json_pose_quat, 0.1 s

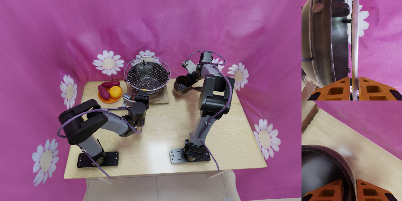R 432 -284 104, 50 20 -84, 52 -84 11, 10. L 295 -10 176, 99 -16 -4, 4 -1 100, 5. Camera -199 -13 848, 54 -4 -84, -5 -100 1
{"right": {"position": [0.432, -0.284, 0.104], "rotation": [0.022, -0.919, -0.278, -0.279], "gripper": 0.010}, "left": {"position": [0.295, -0.010, 0.176], "rotation": [0.527, 0.553, 0.464, 0.450], "gripper": 0.005}}

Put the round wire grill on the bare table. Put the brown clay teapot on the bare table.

{"right": {"position": [0.433, -0.282, 0.105], "rotation": [0.028, -0.918, -0.280, -0.280], "gripper": 0.000}, "left": {"gripper": 0.000}}
